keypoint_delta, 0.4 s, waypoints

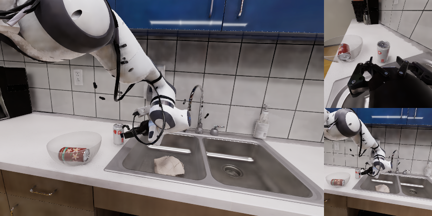R -161 306 696, -82 40 40, 44 0 90, 87. Camera 384, 1 23 97, 100 -6 0

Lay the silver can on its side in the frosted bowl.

R445528528498502496503502504
